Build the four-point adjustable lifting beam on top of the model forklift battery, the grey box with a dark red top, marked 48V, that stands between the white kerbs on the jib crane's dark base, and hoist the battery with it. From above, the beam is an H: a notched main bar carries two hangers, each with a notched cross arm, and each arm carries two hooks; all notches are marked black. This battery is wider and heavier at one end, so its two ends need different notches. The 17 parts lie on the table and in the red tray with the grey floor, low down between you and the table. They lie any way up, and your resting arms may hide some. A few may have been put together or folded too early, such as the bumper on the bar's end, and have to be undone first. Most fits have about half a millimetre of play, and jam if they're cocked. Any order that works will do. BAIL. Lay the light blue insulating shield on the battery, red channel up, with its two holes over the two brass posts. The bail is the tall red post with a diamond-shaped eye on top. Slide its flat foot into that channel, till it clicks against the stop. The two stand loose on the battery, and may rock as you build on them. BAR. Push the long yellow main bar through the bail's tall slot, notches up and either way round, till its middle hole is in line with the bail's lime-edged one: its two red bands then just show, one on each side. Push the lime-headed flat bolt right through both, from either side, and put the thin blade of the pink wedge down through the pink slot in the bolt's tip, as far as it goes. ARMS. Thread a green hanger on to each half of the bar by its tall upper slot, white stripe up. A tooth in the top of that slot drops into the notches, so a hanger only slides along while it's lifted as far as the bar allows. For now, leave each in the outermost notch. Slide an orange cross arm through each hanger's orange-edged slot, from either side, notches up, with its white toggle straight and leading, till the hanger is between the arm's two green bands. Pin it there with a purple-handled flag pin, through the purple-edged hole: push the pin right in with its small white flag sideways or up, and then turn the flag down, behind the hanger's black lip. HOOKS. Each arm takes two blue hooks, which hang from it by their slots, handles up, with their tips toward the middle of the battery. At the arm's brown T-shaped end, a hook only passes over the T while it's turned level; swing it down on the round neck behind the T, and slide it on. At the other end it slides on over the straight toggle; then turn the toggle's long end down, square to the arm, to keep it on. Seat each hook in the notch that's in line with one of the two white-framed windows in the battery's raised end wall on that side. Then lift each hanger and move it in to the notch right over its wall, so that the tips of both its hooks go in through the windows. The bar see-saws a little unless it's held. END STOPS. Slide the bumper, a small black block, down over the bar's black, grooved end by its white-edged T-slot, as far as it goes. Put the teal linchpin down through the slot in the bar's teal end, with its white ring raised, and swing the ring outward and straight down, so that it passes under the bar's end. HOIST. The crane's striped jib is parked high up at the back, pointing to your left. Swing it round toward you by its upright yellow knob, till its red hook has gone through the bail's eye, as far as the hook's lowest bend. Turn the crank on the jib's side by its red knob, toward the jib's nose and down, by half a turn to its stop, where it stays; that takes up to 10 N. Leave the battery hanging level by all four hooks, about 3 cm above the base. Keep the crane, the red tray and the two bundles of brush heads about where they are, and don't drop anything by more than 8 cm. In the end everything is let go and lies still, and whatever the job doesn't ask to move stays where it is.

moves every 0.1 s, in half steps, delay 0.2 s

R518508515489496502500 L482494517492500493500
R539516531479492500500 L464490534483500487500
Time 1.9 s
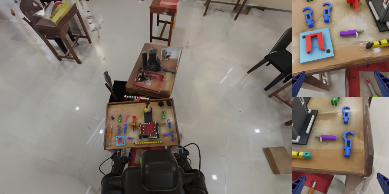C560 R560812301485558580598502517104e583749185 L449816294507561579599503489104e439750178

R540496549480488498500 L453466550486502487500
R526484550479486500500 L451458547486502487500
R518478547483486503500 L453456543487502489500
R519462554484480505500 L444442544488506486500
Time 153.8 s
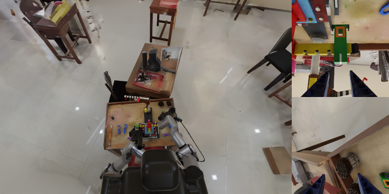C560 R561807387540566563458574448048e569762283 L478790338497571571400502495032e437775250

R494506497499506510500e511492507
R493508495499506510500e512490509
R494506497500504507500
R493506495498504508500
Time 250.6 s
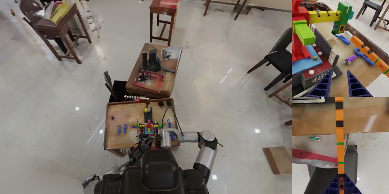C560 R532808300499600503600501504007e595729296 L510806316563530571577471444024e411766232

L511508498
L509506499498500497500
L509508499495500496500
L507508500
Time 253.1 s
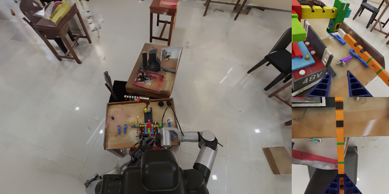C560 R532809302499600503600501505007e595729296 L514808316565529570576466445024e414768232

R498498508
R498500508
R499500510
R498500513
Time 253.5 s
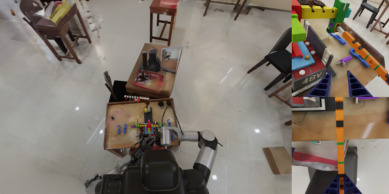C560 R532809304499600503600501505007e595729297 L514808316565529570576466445024e414768232

R498500508
R498500508
R499500510
R498500513
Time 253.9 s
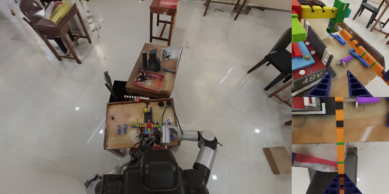C560 R532809306499600503600501505007e594729297 L514808316565529570576466445024e414768232

R498500508
R498500508
R499500510
R500500512
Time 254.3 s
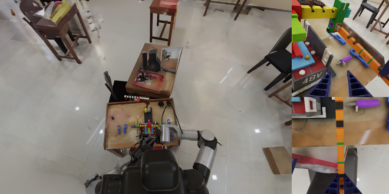C560 R531809308499600503600501505008e594728297 L514808316565529570576466445024e414768232

R498500508
R498500508
R499500510
R500500512
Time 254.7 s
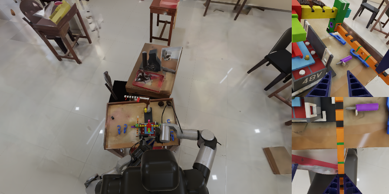C560 R531809310499600503600501505008e594728298 L514808316565529570576466445024e414768232

R498500508
R498500508
R499500510
R498498513
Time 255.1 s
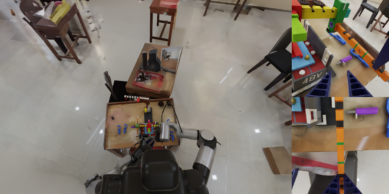C560 R531809312499600503600501505008e593728298 L514808316565529570576466445024e414768232

R498498508
R498500508
R499500510
R498500513
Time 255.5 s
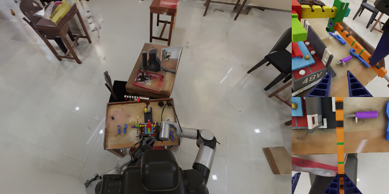C560 R531809314499600503600501505008e592728298 L514808316565529570576466445024e414768232

R499500510
R498500508
R499500510
R500500512
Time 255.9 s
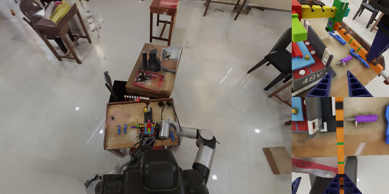C560 R531809316499600503600501505008e592728299 L514808316565529570576466445024e414768232

R499500510
R498500504
hold
hold
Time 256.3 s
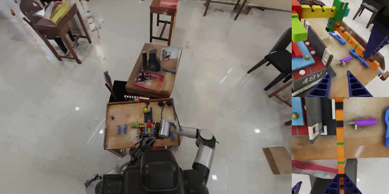C560 R531809317499600503600501505008e591727299 L514808316565529570576466445024e414768232

hold
R500500504
R501500509
R500500512
R498500508
R499500510
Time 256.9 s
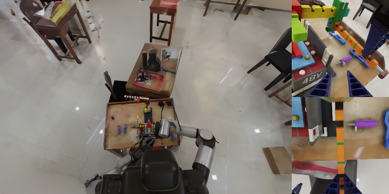C560 R531809319499600503600501505008e591727299 L514808316565529570576466445024e414768232

R500500512
R500500512
R498500508
R499498510
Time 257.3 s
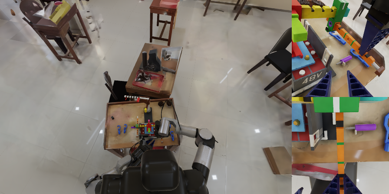C560 R531809321499600503600501505008e590727299 L514808316565529570576466445024e414768232

R500498512
R500500512
R500500507
R499500510
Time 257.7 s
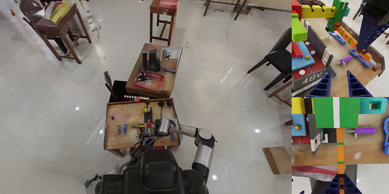C560 R531809322499600503600501505008e589727300 L514808316565529570576466445024e414768232

R500500512
R500500512
R501500509
R499500510
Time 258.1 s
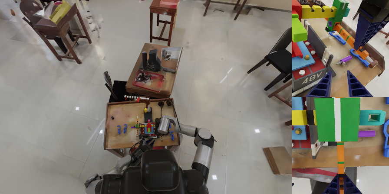C560 R531809324499600503600501505008e589727300 L514808316565529570576466445024e414768232

R499500510
R498498513
R499498510
R501500509
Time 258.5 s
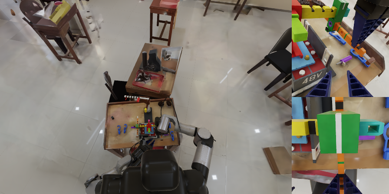C560 R531809326499600503600501506008e588727300 L514808316565529570576466445024e414768232

R501500509
R500500512
R499500510
R499500510
